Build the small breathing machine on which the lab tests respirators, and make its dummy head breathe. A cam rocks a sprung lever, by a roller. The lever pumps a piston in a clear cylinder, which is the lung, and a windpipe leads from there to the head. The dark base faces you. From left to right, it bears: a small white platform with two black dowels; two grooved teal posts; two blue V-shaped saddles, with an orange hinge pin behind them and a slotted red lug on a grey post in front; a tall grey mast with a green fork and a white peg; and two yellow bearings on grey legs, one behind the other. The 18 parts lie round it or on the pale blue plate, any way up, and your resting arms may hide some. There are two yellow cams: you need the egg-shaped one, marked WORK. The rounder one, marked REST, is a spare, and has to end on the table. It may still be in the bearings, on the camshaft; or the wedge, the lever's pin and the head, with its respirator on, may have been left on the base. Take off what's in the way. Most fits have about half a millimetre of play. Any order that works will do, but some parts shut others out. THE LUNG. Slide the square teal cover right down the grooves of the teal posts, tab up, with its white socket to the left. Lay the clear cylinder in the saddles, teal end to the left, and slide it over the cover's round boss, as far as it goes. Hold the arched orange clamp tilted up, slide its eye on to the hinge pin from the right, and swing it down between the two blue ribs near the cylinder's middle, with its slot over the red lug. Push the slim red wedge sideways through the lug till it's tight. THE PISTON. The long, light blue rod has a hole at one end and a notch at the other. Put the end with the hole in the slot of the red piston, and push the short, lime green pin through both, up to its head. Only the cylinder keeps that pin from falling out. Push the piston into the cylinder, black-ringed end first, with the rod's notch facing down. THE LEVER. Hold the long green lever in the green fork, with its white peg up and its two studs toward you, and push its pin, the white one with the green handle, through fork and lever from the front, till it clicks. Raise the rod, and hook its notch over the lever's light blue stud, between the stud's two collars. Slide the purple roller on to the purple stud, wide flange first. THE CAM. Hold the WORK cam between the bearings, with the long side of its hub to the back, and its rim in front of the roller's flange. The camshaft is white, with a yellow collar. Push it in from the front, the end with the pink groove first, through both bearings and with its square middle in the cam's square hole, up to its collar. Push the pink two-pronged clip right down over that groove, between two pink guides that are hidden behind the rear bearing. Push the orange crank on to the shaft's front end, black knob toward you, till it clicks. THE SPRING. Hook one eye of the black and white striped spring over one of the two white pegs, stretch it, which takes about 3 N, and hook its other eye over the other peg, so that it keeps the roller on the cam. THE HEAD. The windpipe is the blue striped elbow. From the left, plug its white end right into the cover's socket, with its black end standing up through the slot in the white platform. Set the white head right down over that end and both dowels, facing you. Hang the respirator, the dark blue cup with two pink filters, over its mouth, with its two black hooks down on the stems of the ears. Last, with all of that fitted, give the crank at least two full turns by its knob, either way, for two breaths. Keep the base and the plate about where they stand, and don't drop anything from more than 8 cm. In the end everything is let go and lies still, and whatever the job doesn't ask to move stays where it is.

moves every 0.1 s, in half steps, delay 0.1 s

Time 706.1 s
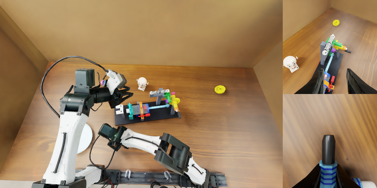C561 R463722294478597510553503585020 L489634329583542536544489411031

R491452505502500506490
R483406508506500513490
R492382519514494517490
R499366531523490523490
R510370535530484525490
R523392535535480521490
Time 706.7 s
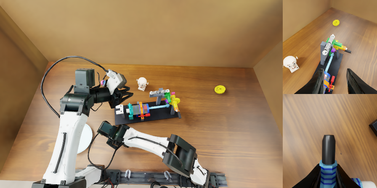C561 R463706297469594517551501586020 L489634329583542536544489411031

R533422532536478517490
R536436533538478516490
R543444538540480515490
R544444542541482516490
R549446545542482515490
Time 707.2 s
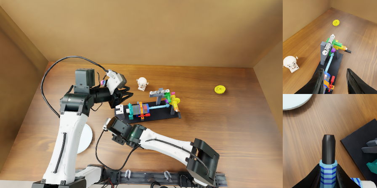C561 R467695304454582533543489589020 L489634329583542536544489411031

R550450547543484512490
R552454546543484509490
R550456544543484509490
R553454545545484505490
R554454546547486504490
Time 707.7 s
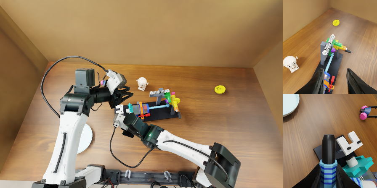C561 R476686315441564550540469586020 L489634329583542536544489411031

R554450546547486501490
R556448545547488498490
R555444541549488497490
R553440537547488496490
R550436534548488493490
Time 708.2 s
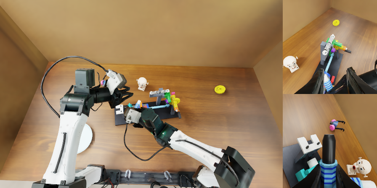C561 R488675328438540568541443571020 L489634329583542536544489411031

R549432533548490493490
R545426525549490491490
R545422521548490490490
R541404513551492490490
R537386509552492492490
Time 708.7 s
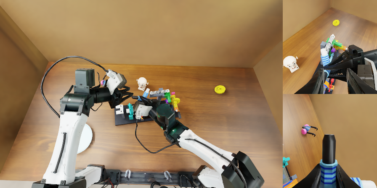C561 R498661337439521577540425552020 L489634329583542536544489411031

R524410499544492491490
R516440495534492488490
R508446488528492490490
R509436483526492494490
R506442482522492498490
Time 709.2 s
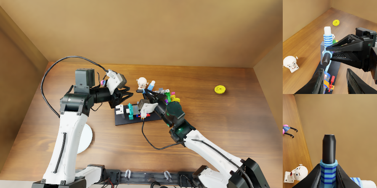C561 R503648338439506579535413534020 L489634329583542536544489411031

R502454486516494500490
R498472491510494500490
R499476493508494501490
R499476493507494502490
R499478493507496502490
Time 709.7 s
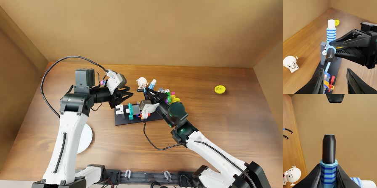C561 R504645337438502578534411530020 L489634329583542536544489411031

R499480493506496501490
R498482494
R498488497
R500492500
R500494500
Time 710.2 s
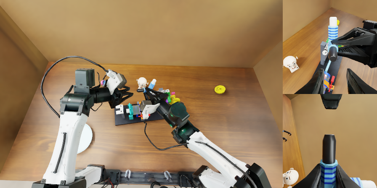C561 R504643336436501577534410529020 L489634329583542536544489411031

R501494502
R501494502
R501496502
hold
hold
hold
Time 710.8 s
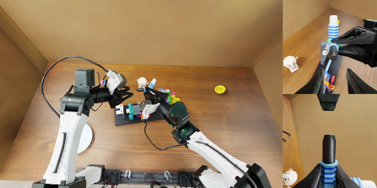C561 R504642336436500577534410528020 L489634329583542536544489411031

L517524505494502502500
L533546510488504502500
L537556511485504504500
L539558507484502502500
L535548508490500503500
L534538504491500502500
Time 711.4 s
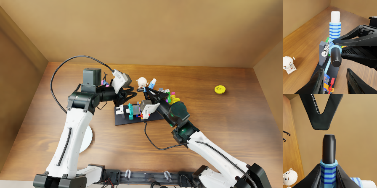C561 R504642336436500577534410528020 L493639332583543534543488411031

L531538504490500503500
L528538503490500503500
L525536503491500502500
L520510502500500500500
L512486503507500499500
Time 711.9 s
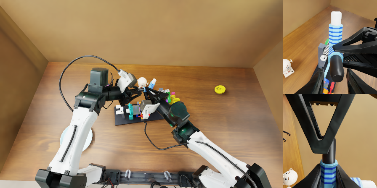C561 R504642336436500577534410528020 L498641334583543534543487411031

L510486500507500499500
L509488498
L509490495
L508492494
L509492493
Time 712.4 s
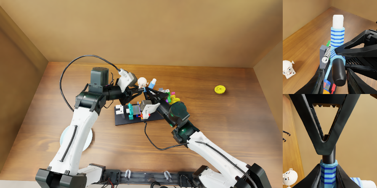C561 R504642336436500577534410528020 L498640335583543536544488411031

L509492493503502500491
L508492494503502500491
L503492495503502500495
L500492497
L500492497
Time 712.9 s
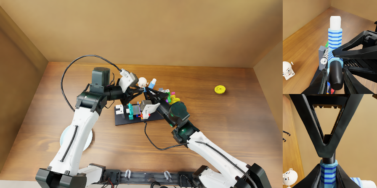C561 R504642336436500577534410528020 L499640335583543535543489411022

L500492497
L500494497502500499485
L500498497500500500485
L502500499500500500492
L502500499500500500492
